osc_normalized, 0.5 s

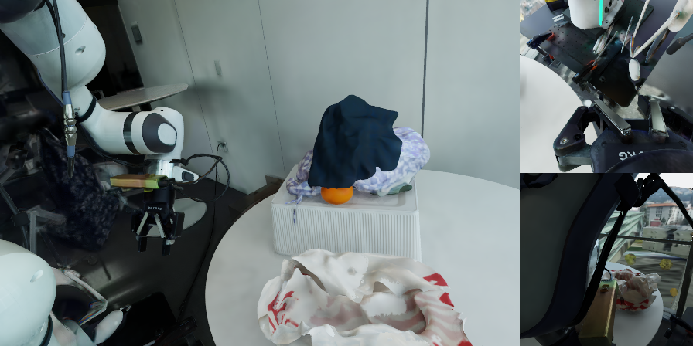R 209 286 145, -44 -34 -83, -62 79 1, 70. Camera 192 -399 571, 40 82 -40, 85 -50 -17

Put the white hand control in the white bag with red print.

[-0.232, 0.263, -0.115, -0.129, 0.163, 0.068, -0.59]
